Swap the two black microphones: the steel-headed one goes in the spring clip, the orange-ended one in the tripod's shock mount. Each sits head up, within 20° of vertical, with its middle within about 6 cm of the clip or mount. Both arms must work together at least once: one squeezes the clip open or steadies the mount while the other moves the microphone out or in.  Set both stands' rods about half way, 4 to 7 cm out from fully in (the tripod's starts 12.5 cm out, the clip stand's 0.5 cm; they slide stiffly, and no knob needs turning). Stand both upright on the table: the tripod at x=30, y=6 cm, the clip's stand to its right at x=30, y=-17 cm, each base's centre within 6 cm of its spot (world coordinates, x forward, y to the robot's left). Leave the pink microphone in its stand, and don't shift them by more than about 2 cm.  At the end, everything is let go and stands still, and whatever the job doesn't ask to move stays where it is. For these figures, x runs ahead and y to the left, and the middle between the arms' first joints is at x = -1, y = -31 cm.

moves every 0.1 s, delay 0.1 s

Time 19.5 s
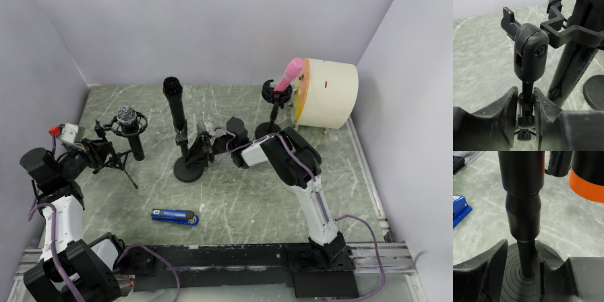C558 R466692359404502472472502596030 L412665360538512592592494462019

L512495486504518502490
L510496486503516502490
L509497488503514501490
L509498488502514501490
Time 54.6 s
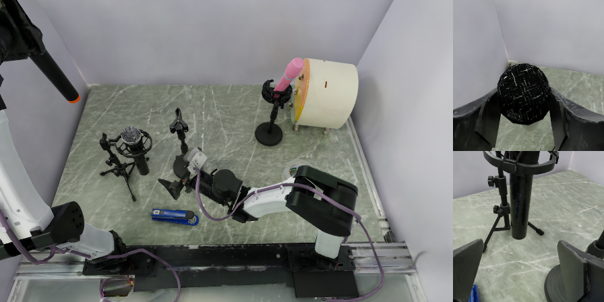C558 R456667341415491551551498586084 L398581370479517596598499522050

R474447512503511515500 L499499502
R480451511502510514500 L499500502
R485453510502509513500 L499500502
R488455509502508513500 L499499502
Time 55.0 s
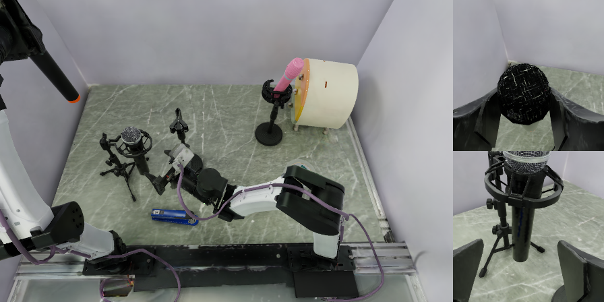C558 R448662343418487556557499582084 L398581370479517596598499522050

R490458508502507513500 L499500502
R491459507501506513500 L499499502
R491459506501506513500
R491458505502505513500 L500498500
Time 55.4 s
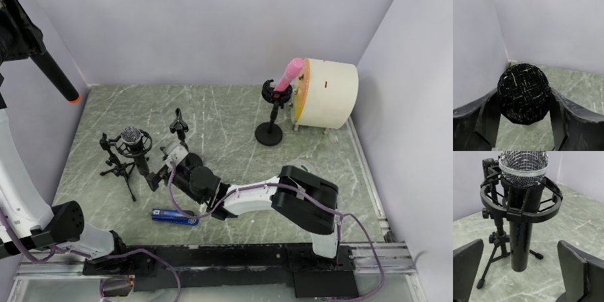C558 R445661345421487560560499580084 L398581371479517596598499522050

R491457504502505513500 L500497500
R493458504502504513500 L501496499
R496460503502504513500 L500497499
R498461502502503513500 L500497499
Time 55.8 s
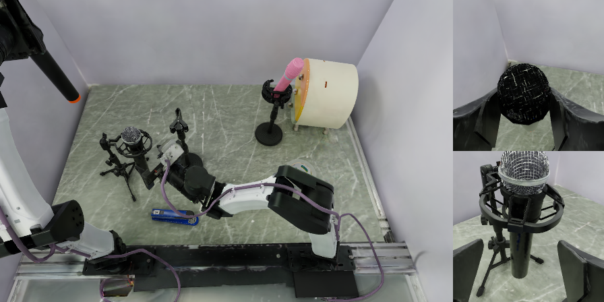C558 R443660346422486561562500578084 L398581371479517596598499522050

R499461501502503512500
R498461500502502512500
R498460500502502513500
R499463500502502512500
